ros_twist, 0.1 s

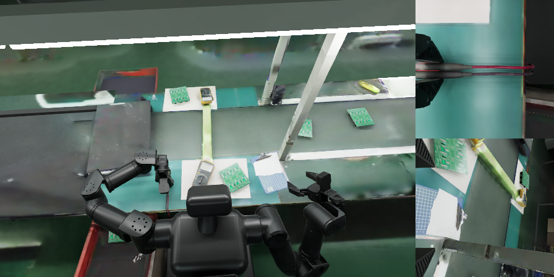R 267 -439 231, 75 34 -56, 39 -92 -3, 108. L 350 218 26, 4 0 -100, -1 100 0, 25. Camera -199 1 1319, 55 -2 -83, -6 -100 -1

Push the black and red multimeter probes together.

right_twist: {linear: {x: 0.000, y: 0.000, z: 0.000}, angular: {x: 0.00, y: 0.00, z: 0.00}}
right_gripper: {position: 0.108}
left_twist: {linear: {x: 0.002, y: -0.008, z: 0.003}, angular: {x: 0.00, y: 0.00, z: 0.00}}
left_gripper: {position: 0.000}
